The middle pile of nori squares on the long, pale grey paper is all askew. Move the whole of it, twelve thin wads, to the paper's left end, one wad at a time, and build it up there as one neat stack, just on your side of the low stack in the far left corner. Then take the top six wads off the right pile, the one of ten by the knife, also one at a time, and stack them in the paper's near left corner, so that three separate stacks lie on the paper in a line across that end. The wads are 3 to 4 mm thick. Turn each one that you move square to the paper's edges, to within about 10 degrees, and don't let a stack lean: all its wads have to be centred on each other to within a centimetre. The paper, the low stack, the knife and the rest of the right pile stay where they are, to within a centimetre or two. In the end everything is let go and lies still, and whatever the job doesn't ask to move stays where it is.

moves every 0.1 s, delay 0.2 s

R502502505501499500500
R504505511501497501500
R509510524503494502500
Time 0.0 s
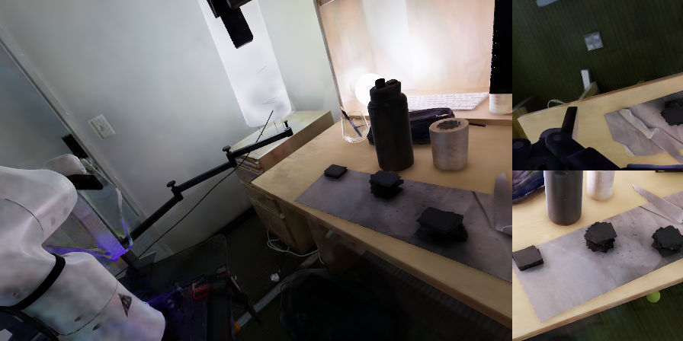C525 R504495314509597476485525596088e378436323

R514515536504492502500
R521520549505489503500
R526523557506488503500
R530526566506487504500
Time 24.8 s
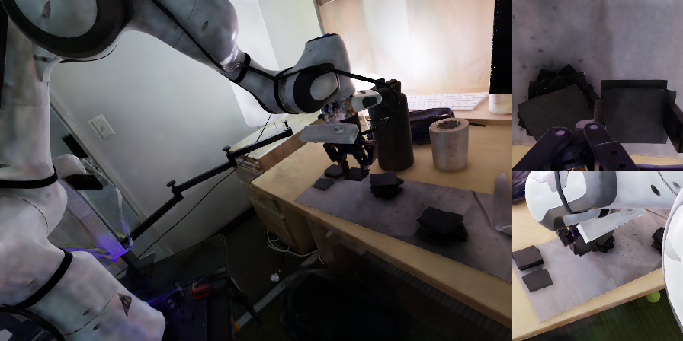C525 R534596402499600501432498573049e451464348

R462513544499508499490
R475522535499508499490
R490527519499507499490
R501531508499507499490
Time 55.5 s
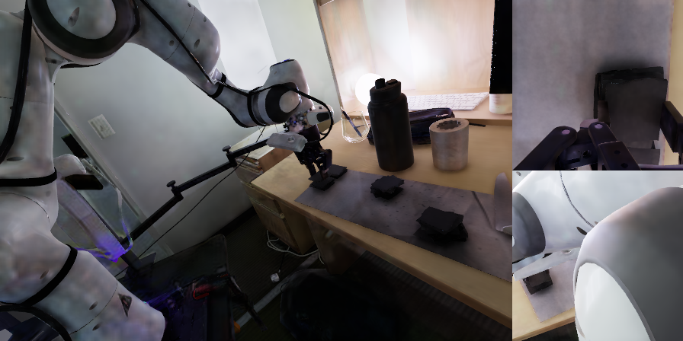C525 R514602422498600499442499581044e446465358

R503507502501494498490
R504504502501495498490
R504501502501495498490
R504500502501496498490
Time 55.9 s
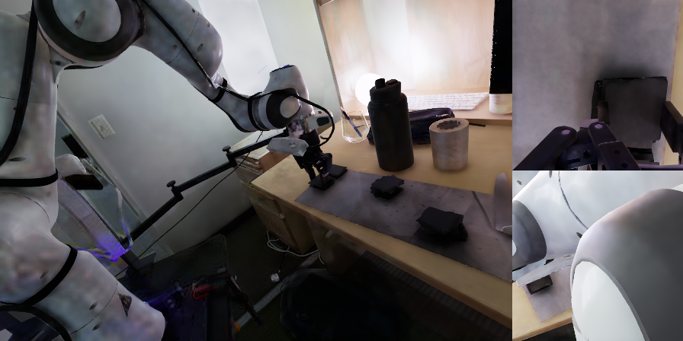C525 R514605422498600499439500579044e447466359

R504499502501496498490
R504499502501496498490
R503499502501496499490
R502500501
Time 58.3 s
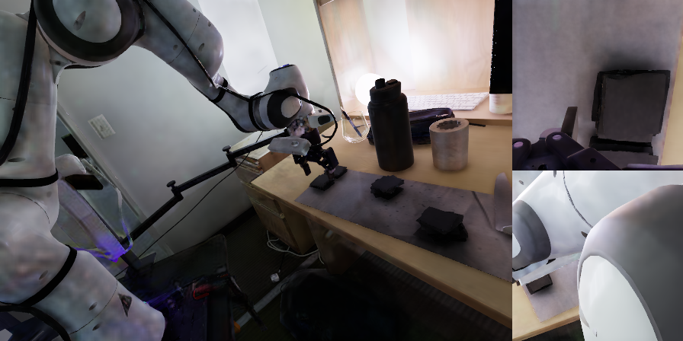C525 R516604422500600501436499577088e448466358

R542485446499520502500
R547490444499521502500
R550493450499521502500
R551497457499521503500
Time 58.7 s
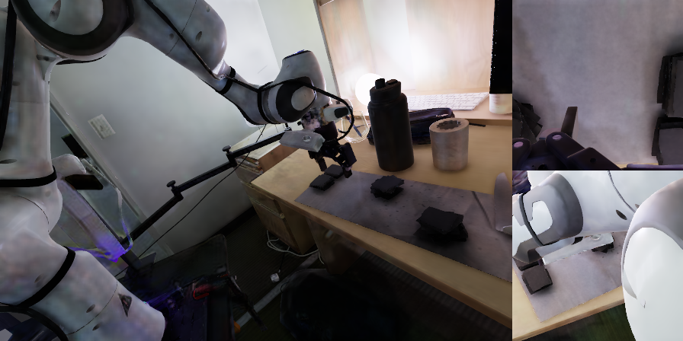C525 R528599409502600501448500585088e449464352

R547502469500520503500
R543508477500519503500
R533513487500516503500
R524516493500514503500
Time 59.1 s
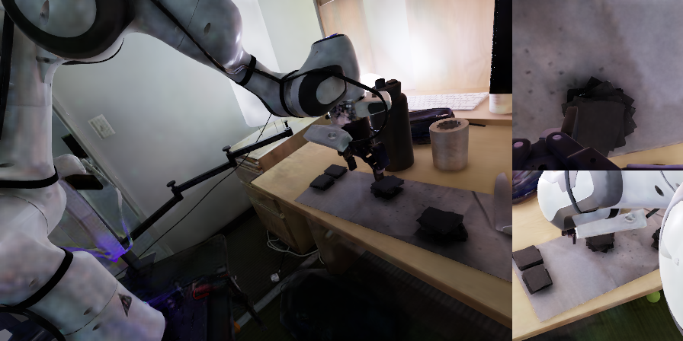C525 R543597393502600501463500593088e453467348

R514516500500511502500
R507514504500508502500
R503509505500506502500
R502505505500504502500
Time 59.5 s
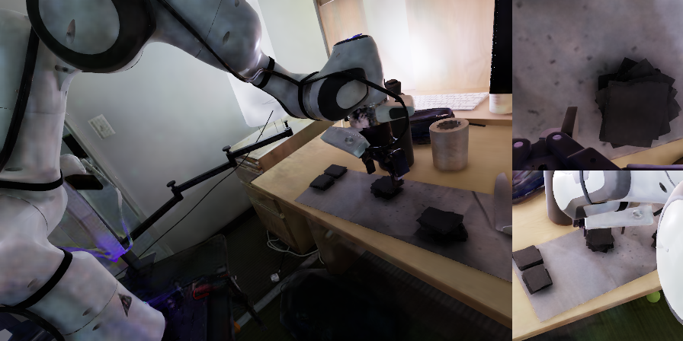C525 R550602389502600501473500596088e458472347

R501502505500504501500
R501500505500504501500
R501499505500504501500
R501498505500504501500
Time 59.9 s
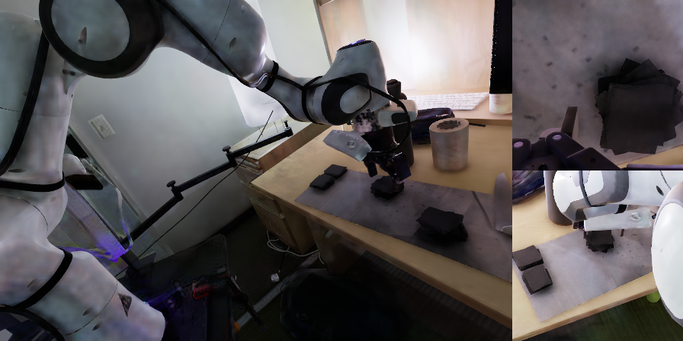C525 R551604389501600501474499596088e459474347

R501498505500504501500
R500499504500504501500
R500499504499503501500
R499500502
hold
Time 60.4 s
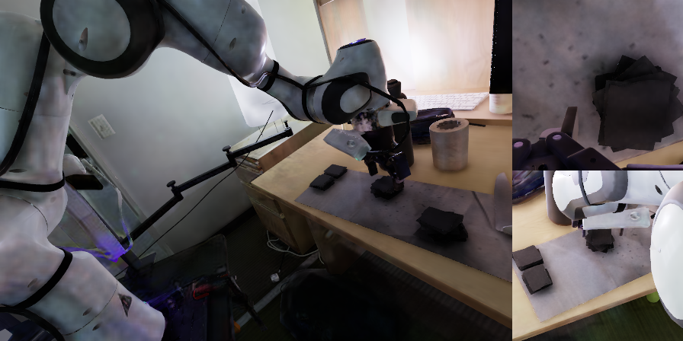C525 R551604390501600502476499597088e459474348

hold
hold
R500500498
hold
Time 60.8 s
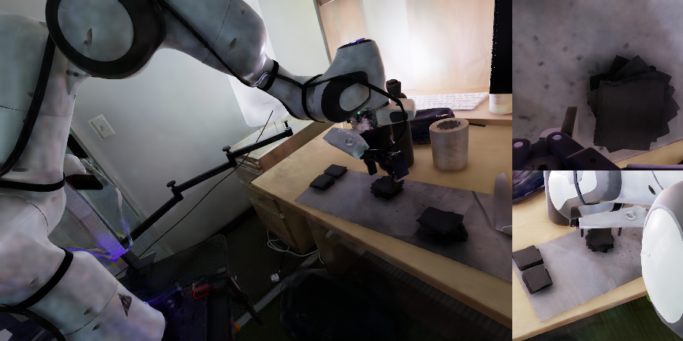C525 R551604390500600500477500597088e459475349

hold
hold
hold
R499500500500499500460
R499500500500499500460
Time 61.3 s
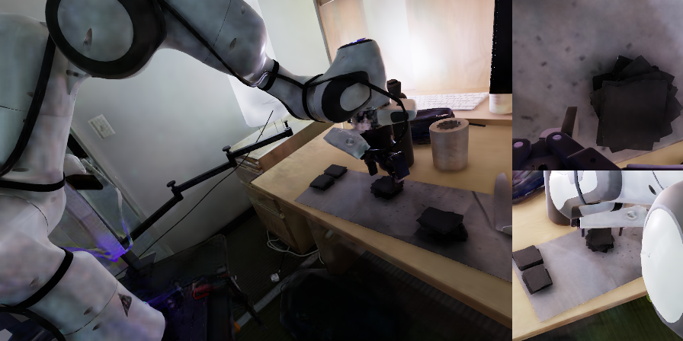C525 R551604390500600500477500597088e459475349

R499500500500499500460
R499500500500499500460
R499500500500499500460
R499500500500499500460
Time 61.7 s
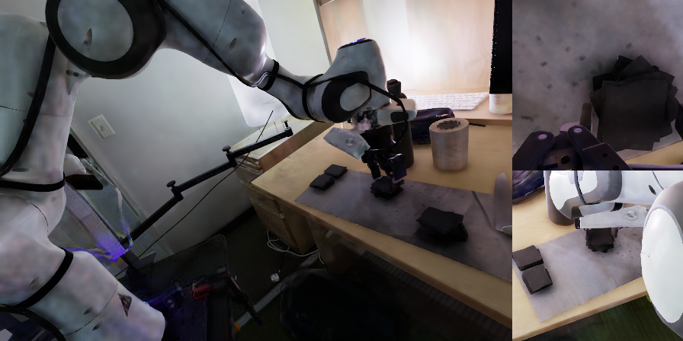C525 R551604390500600500477500597058e459475349

R499500500500499501460
R499501498500499501460
R499501498500499501460
R499501499500499501460
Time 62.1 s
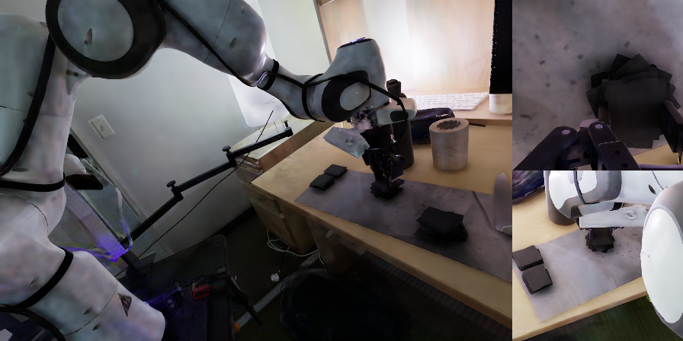C525 R551604390500600500477500597044e459475349

R499495499
R498489499
R488484506501495500490
R479479513501491500490
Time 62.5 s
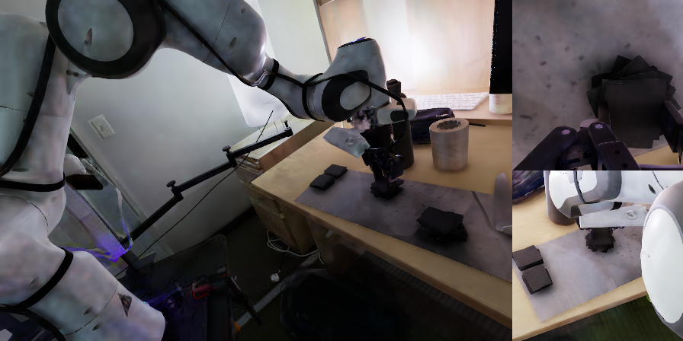C525 R551604390500600500477500597044e458475349

R463478524501487499490
R449479530500485499490
R439483537499483499490
R435487543500483498490
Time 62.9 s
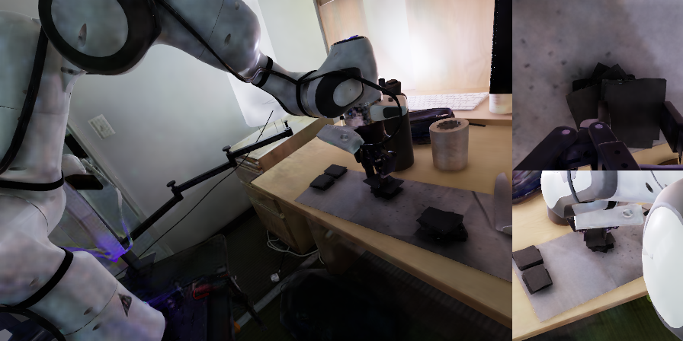C525 R546601395498600501469498595044e456472350

R439491545500483497490
R444493544501482496490
R455496538501483496490
R464498533501484496490
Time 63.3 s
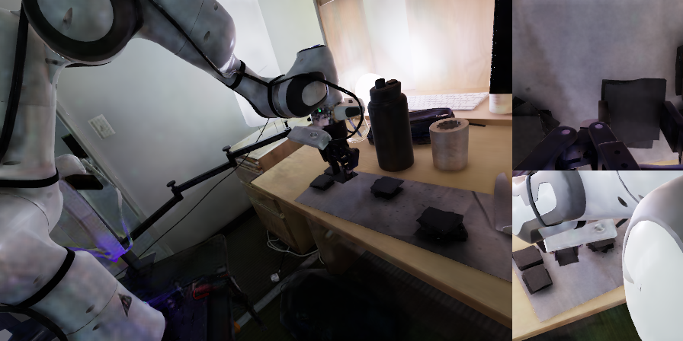C525 R527600410496600500453498588044e450466353

R476502523501487496490
R485506516501489496490
R494507508501493496490
R499509504502496496490
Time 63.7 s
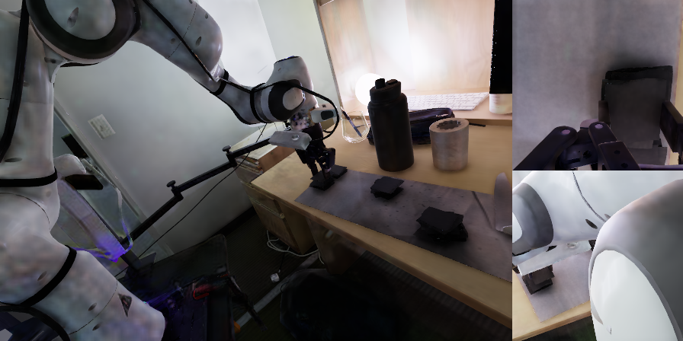C525 R515601421496600499440498580044e447465357

R502508502502498497490
R503506502502499497490
R504503502502499497490
R505501502502499496490
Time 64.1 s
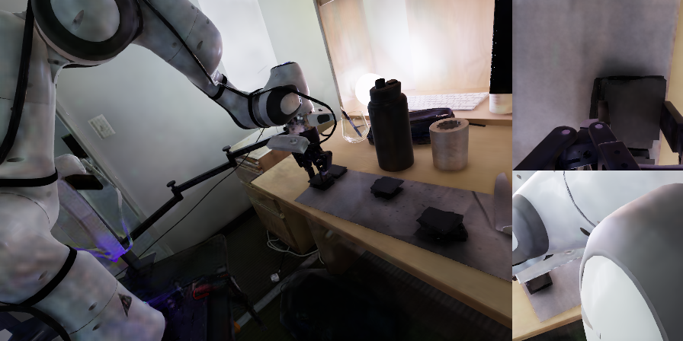C525 R513604422497600499437499577044e447465358

R506499502502499496490
R505499502502499497490
R505499501501499497490
R504499500
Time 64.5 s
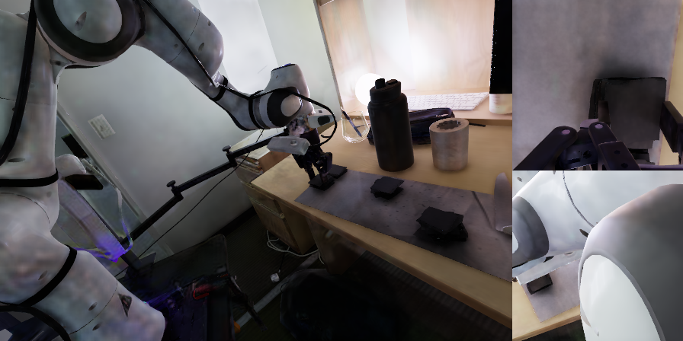C525 R513604422497600499436498577044e448466358

R502499499
R501499499
hold
hold
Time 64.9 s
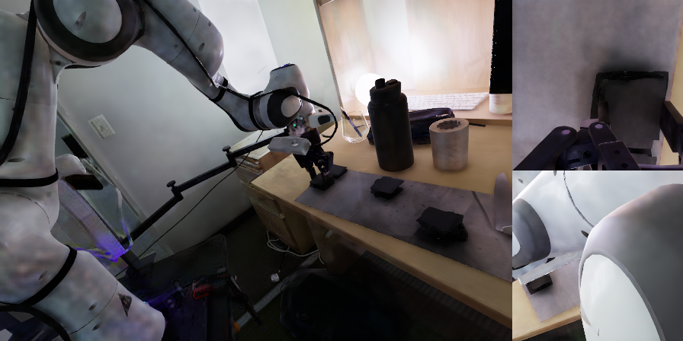C525 R515604422499600500436499577044e448466358

hold
R499498500500501500540
R499498500500500500540
R499498500500501500540
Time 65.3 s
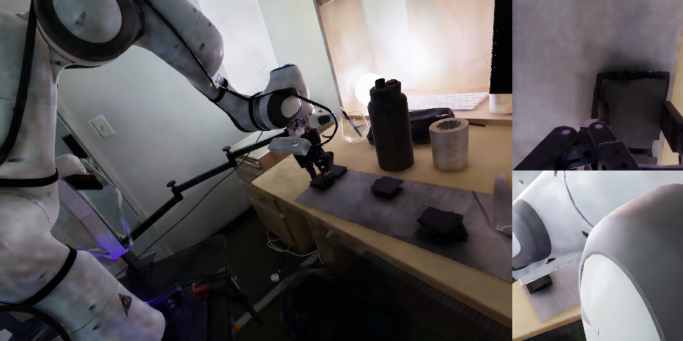C525 R515604422499600500436499577044e448466358

R499498500500500500538
R499499500500500500529
R499499500500501500521
R499495500500501500512
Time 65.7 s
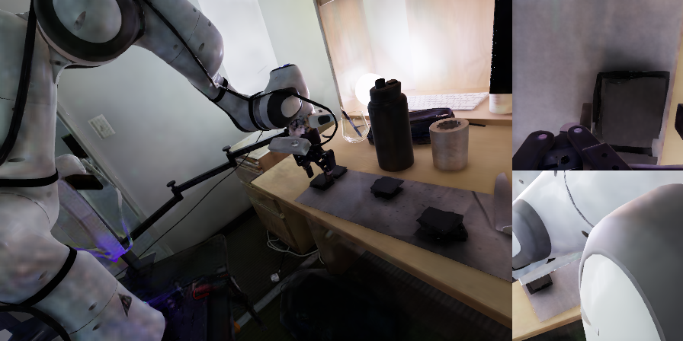C525 R515604422499600500436499577071e447466358

R499490500
R507485493500514500500
R513482487500528500500
R523485476500541501500
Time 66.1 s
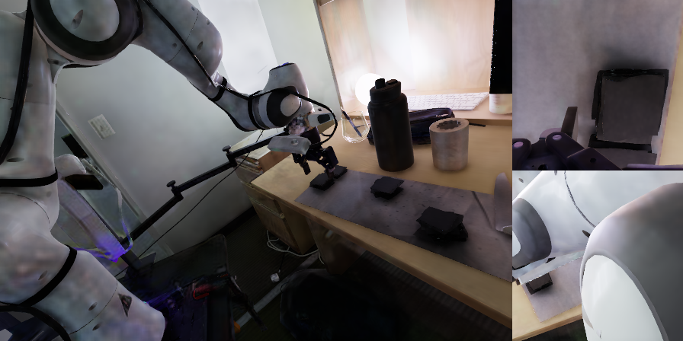C525 R515603422500600501436499577088e447465358

R529489469500548502500
R535494463500552503500
R540497461500554503500
R544500462500555503500
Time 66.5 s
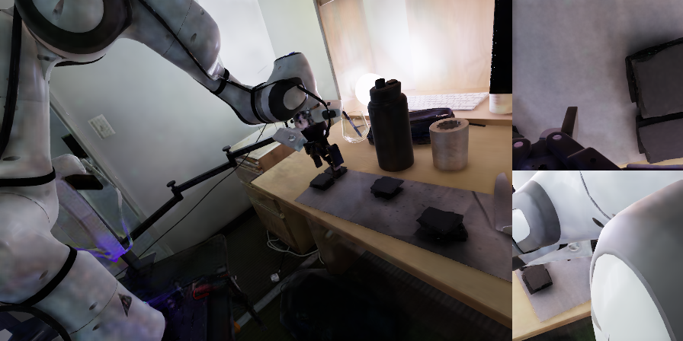C525 R523598415502600501470499595088e446463356

R546501464500555503500
R546506469500555503500
R545511472500555503500
R539517479500552503500
